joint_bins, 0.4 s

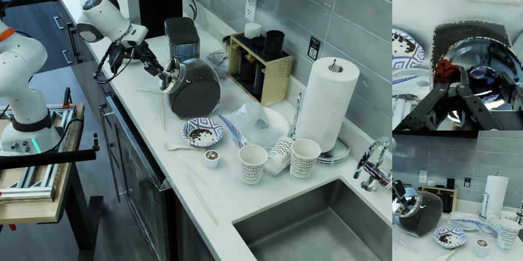R joints -19 -30 45 -162 62 170 -39, 458 101 175, 58 8 -81, -13 99 1, 43. Camera 506 -1091 921, 5 76 -65, 100 -6 0

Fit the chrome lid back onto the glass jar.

127 128 129 128 130 128 126 8
